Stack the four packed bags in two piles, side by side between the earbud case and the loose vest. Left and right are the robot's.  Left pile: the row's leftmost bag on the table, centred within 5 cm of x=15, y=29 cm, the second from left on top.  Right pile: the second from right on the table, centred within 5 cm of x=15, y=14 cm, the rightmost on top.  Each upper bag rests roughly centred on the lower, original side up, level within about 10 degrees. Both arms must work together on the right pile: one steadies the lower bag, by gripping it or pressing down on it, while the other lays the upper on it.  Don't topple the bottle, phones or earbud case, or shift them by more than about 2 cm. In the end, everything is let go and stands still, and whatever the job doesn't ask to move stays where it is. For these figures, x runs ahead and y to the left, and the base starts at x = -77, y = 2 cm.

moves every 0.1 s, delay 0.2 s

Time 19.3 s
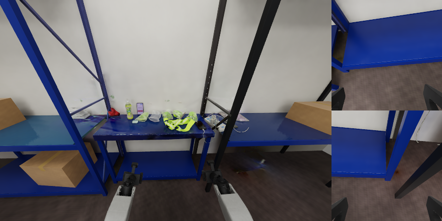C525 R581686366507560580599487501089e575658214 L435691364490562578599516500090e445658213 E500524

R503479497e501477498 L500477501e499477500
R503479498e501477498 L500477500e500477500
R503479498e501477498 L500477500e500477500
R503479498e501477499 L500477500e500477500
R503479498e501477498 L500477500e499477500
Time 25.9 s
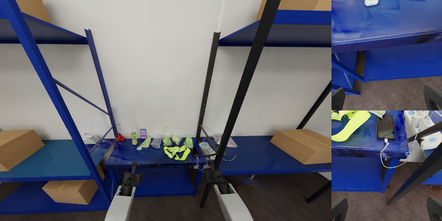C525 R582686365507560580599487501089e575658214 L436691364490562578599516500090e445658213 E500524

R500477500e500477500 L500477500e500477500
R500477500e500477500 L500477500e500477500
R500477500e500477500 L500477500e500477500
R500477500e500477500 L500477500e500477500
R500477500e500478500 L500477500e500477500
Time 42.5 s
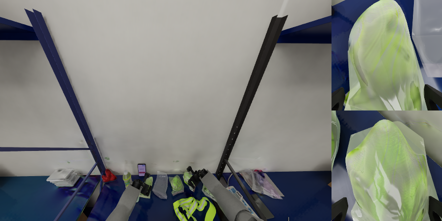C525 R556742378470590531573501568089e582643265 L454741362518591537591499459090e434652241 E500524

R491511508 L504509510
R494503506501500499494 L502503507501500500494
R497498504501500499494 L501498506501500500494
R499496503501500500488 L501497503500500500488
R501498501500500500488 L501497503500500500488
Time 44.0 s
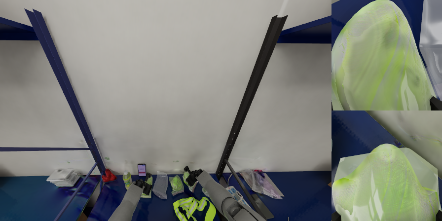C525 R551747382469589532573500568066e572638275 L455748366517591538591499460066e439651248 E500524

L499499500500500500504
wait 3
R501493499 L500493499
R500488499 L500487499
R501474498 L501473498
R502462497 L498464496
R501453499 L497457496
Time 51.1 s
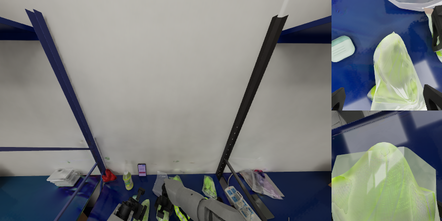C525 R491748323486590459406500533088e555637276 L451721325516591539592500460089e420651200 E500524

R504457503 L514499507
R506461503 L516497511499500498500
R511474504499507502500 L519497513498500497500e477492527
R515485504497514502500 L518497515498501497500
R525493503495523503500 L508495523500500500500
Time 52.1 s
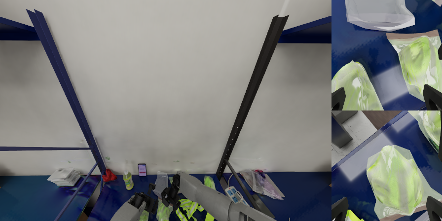C525 R501724326462585463427497568088e588639269 L472723332525592532591490460089e416650217 E500524

R541500501497533504500 L534498518501495497500
R541501501497533504500 L533499518501495498500
R541501502498534504500 L531500519502494499500
R542502503498534503500 L533500518503493499500e529505513
R543503502498533502500 L534500518504492499500e529504513
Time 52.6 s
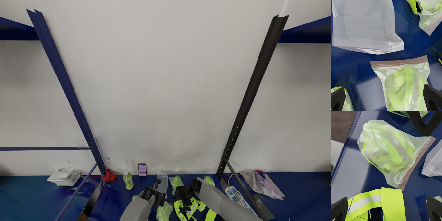C525 R519722330438578491479495598088e607642250 L484724340523591535594488468089e428654224 E500524

R543503503499533501500 L533500518503491500500
R542503506499533500500 L529500520504490501500
R542504506498533500500 L536500517504490500500e537502511
R543505508497534500500 L537501516504490500500e536500512
R542504509497534499500 L533501517504489501500
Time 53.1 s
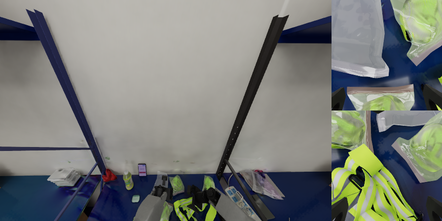C525 R539722337440576525533495594088e616643231 L496725347516589542598492481089e442657228 E500524

R540506510496533499500 L530500519505488502500
R537505511496533500500 L533500516504489502500
R539506514495533500500 L532500514504490502500
R540506516494533500500 L529500514504490502500
R540508518492533501500 L524500512503491502500e527493515
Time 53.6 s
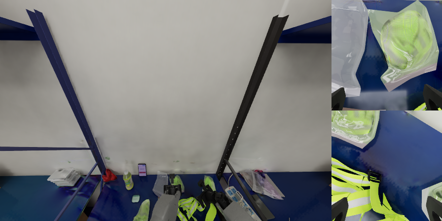C525 R563723345467579552581496558088e611648217 L511728354504586550600495499089e461657232 E500524

R541507520492533502500 L520499511502493502500e522492515
R534505520494529502500 L514498511502495502500
R527503519495525502500 L508498509502495502500
R515502514496517503500 L507498506501496501500
R506502509498510503500 L506498504
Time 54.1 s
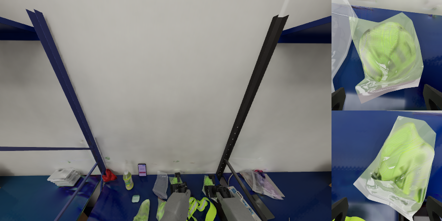C525 R588727353499585552600498505088e591655219 L521729359494584554599499513089e474654238 E500524

R500500505499504502500e497499507 L502498503
Re502498502 L499497503
R504499500 L498498503
R503500499 L498498502
R502500499 L498498502
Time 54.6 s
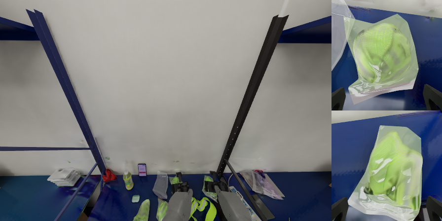C525 R592727359505587549599501488088e583656226 L524729359492584554599499515089e478653239 E500524

R502500499 L499498502
L500498502
L500498501
hold
hold
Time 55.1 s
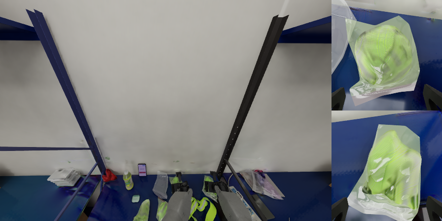C525 R592727359505587549599501488088e583656226 L524729360491584554599500516089e478653240 E500524

hold
R502504502500501500500 L499503503
R504510503500502500500 L498508507500499500500
R504519507500503500500 L496515513
R504523512501503500500 L496518518501499500500
R501522517 L497519519
R500521518 L497519519
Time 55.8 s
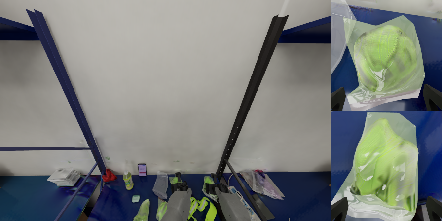C525 R595734358507588547599500485088e583656229 L523734363491584554598500517089e479651244 E500524

R501521517e502492528 L498520518
R501522516e501491529 L497520518e508480536
R501517514 L498515516e507481533
R504511513 L497509515
R501504509501500500494 L496503510500499501494
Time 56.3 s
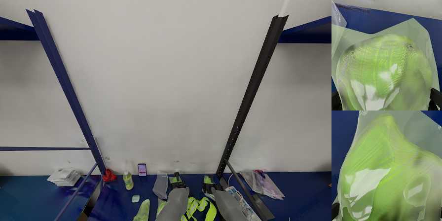C525 R595747364508588547599500484088e582653240 L522746370491583554598500518089e483646256 E500524

R499499506501500500494 L501499504500500500494
R498497502501500500488 L503497501500500500488
R498497502501500500488 L501500498500500500488
R498498502500500500488 L500501498500500500488
R499498502500500500488 L500501498500500500488
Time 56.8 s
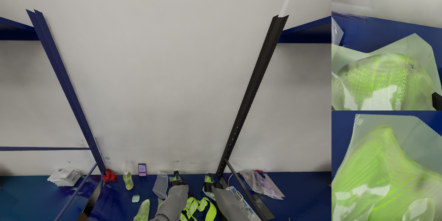C525 R597748368508587548599500483076e582652245 L521746374490583555598500518077e485641263 E500524

R499498500500500500488 L499500499499500500488
R499499499500500500488 L499500499499500500488
R499500500500500500488 L499500499500500500488
R499498501500500500488 L500499499500500500488
R500499500500500500488 L500499499500500500494
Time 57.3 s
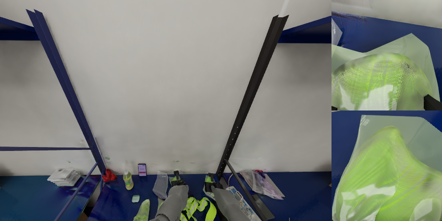C525 R597748368508587548599500483062e582652245 L521746374490583555598500518062e485641263 E500524

R500499500500500500494 L500500499500500500494
R500499500500500500494 L500500499500500500494
R500499500500500501494 L500499500500500500504
R500499500500500500504
hold
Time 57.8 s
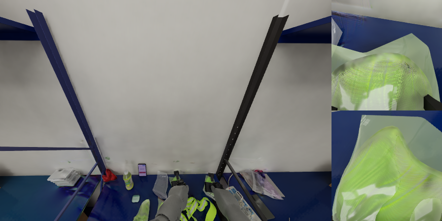C525 R597748368508587548599500483062e582652245 L521746374490583555598500518062e485642262 E500524

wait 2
R499494499 L500493499
R499488499 L500486499
R500472500 L499471498
R502461498 L498457498
R501454498 L497451499
R503455497 L497454496e478512480
R504466498 L489466487502500497500e474514474
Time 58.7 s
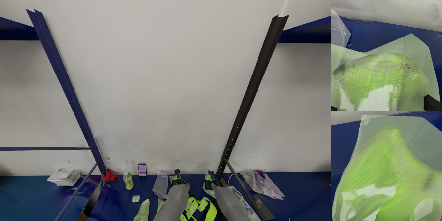C525 R595740367507588548599501484062e582653240 L522738371490584554598501518062e480647256 E500524

R503478499 L480477480503500496500
R502490499e511498496 L464488463502499497500
R502494500e512497498 L455497447500499498500
R505495502 L450498440e463515430
R506494503 L449494440e469510428
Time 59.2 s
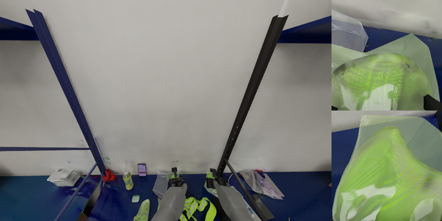C525 R594728364507588547599501484062e584655234 L514721363494582557598495518062e467654239 E500524

R503495503 L454492444499499503500e478505434
R503495503 L460491447499499504500e483502440
R503496502e510496501 L470494459499499504500e491500454
R502496502e512496501 L480498472499500503500e498498469
R504496502 L492500487
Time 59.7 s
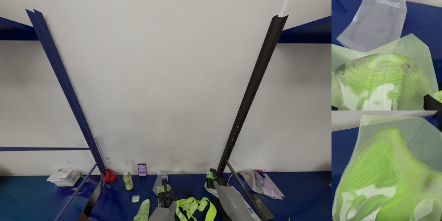C525 R595728364507588547599501484062e586654233 L495720340491583555598497520062e455659214 E500524

R501497502 L499495501
R497499501 L501492507
R497500500 L500492507
L500493506
L500494505
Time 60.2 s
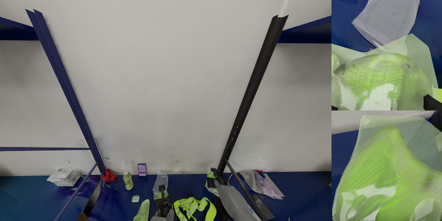C525 R596727365508587548599500483062e589654234 L491722333489584553598500520062e455659206 E500524

L500494505
L500496503
L500498501
hold
hold
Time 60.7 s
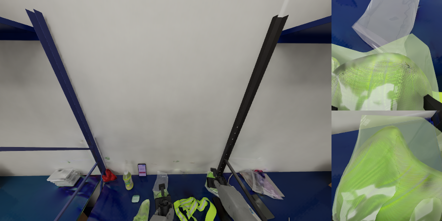C525 R596727365508587548599500483062e589654234 L491720334489583554598500520062e454659206 E500524

hold
R495498498500499501500 L494499498
R489497496500498501500 L488499496
R475495490501495502500 L469501491e491498485
R462495485501493502500 L453504485e482496479
R449494480501491502500 L437508477498499503500
R441497473500490502500e501502476 L433508474498500502500
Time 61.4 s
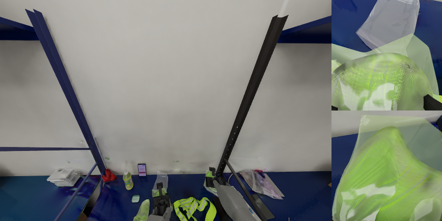C525 R591724365506586550599501487062e589654232 L485718335491582556598497520062e452658204 E500524

R434497472499489502500e500502478 L440508478
R435496473499489502500 L446508483
R442495475500490500500 L468519488
R441495476500490499500 L486527493
R438495476500490499500 L498525496
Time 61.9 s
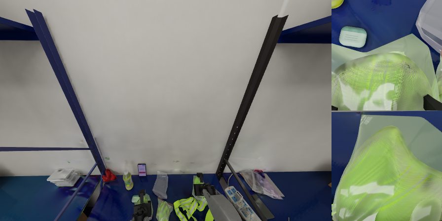C525 R561724352494587549600504505062e587656222 L456723326488583555598501521062e436655194 E500524

R433496474499490499500e491501494 L499518497
R443497478499492499500e494500498 L498508501
R454498482499492500500 L498503503
R477496493500496499500 L499502501
R487494498501498498500 L499501499
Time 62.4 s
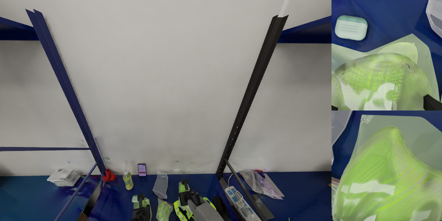C525 R530723340487587547598503522062e583657218 L455731325489583555598500520062e434655195 E500524

R492495499 L498501499499500501528
R494496499e504498504 L498501499499500501528
R496498499e505498504 L499501499499500500519
R498497501
R503497502 L499501498
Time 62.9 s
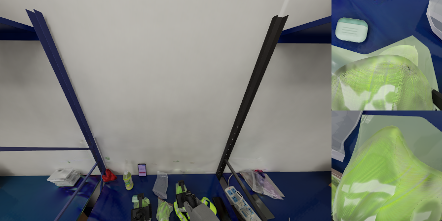C525 R525722339487588546597501525062e582657218 L455731326489583555598500520087e434655195 E500524

R502497502
R499498500
R498499499
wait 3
L500493499
L500486499
L500471500
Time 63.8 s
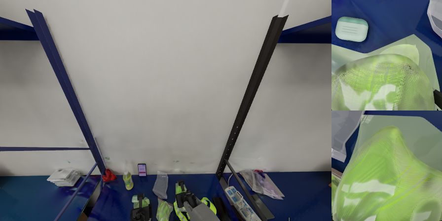C525 R526722339488587547597501525062e582657219 L455731325489583554598500520089e434655195 E500524

L500460499
L500457498
L501460497
L509468493505502501500
L518473489509503503500e491492481
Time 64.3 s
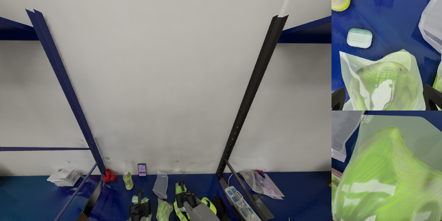C525 R526722339488587547597501525062e582657219 L455716325488583554598501520089e434654192 E500524

L528487482514505504495
L530498479517507504495
L531515478521509504494
L520518483514507502500
L522526482515507502500
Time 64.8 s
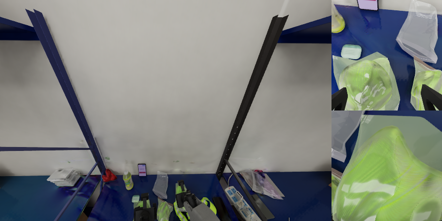C525 R526722339488587547597501525062e582657219 L467707321490567574599501513083e430651183 E500524

L513514491512504502500
L523524489516508501500
L516520492512506499500
L521530490516507500500e514504503
L517521492512505499500e514504502
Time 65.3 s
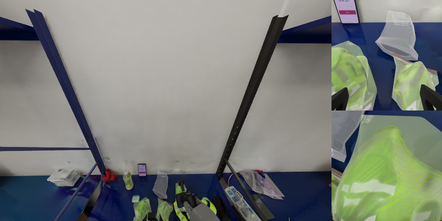C525 R526722339488587547597501524062e582657219 L478717313499546589600501501082e428649179 E500524

L522526491512506499500
L525527491515507497500
L520526494513506498500
L512518497507503499500
L506503502504501499500
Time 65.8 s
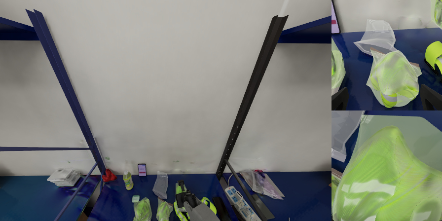C525 R526722339488587547597501524062e582657219 L487731308510523597599501490082e434652182 E500524

L503498505
L502497503
L502497502
L501497502
L501497501
